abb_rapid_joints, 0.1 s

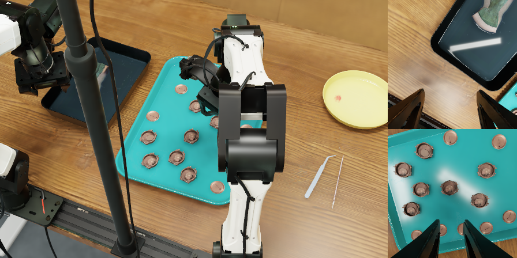R joints 21 99 78 -62 -18 -56, 307 -75 136, 4 33 -94, 98 -17 -2, 23. L joints 1 69 55 -67 -7 -35, 216 268 147, 15 11 -98, 57 -82 0, 58. Camera -343 -303 999, 55 22 -81, 38 -93 0
T_ROB_R: MoveAbsJ [21.4,98.8,78.3,-61.5,-17.8,-56.0], vmax, fine, tool0;
T_ROB_R: g_MoveTo 22.9;
T_ROB_L: MoveAbsJ [0.7,69.2,55.0,-67.2,-6.5,-35.4], vmax, fine, tool0;
T_ROB_L: g_MoveTo 58.1;

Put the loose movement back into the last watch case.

T_ROB_R: MoveAbsJ [21.0,97.9,78.8,-62.2,-19.1,-56.7], vmax, fine, tool0;
T_ROB_R: g_MoveTo 22.5;
T_ROB_L: g_MoveTo 57.7;
